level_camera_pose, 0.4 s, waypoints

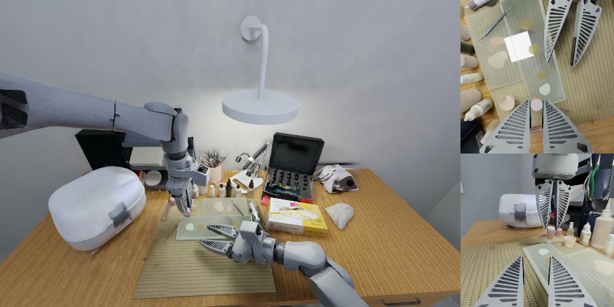R -76 598 381, -90 24 37, 38 0 92, 50. L -155 551 456, 0 100 0, -22 0 -97, 23. Base. Camera 637, 1 56 83, 100 -1 0
R481649345410524537538500592050 L461638364500600500478500403023 B500500500

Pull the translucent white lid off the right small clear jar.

R481649345410524537538500592049 L465640357499600500476500403016
